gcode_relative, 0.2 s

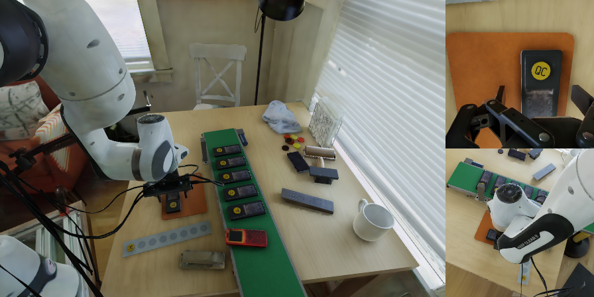R 380 131 15, -2 -3 -100, -94 35 0, 89. Camera 303 -359 679, 38 63 -68, 85 -53 -2

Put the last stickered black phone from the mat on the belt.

G91 G1 X0.2 Y0.5 Z0.0 A0.0 B0.0 C0.0 S88.6
